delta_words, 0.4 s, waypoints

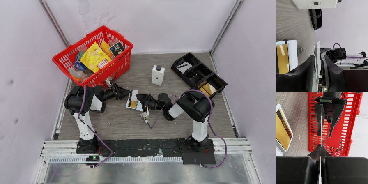R -31 845 458, -96 12 25, -12 -99 3, 0. L -90 843 491, 89 5 45, 7 -100 -2, 20. Camera 952, -3 86 50, 100 3 0

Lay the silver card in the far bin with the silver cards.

R right 40 up 35 near 8 tipnear 6 cw 8 tipright 6 close 1 L right 0 tipaway 0 open 1
